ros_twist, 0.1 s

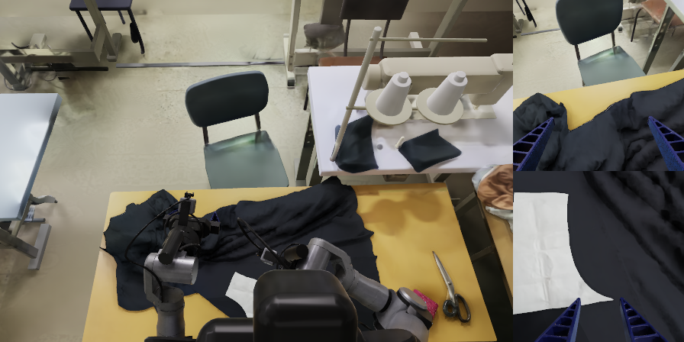R 297 -42 96, 18 32 -93, 92 -38 5, 43. L 445 222 254, 81 -12 -57, -16 -99 -2, 103. Camera 3 44 1317, 48 -1 -88, -2 -100 0

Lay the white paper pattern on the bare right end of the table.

right_twist: {linear: {x: -0.096, y: 0.183, z: -0.141}, angular: {x: -0.32, y: 0.29, z: 0.61}}
right_gripper: {position: 0.033}
left_twist: {linear: {x: 0.000, y: 0.000, z: 0.000}, angular: {x: 0.00, y: 0.00, z: 0.00}}
left_gripper: {position: 0.103}
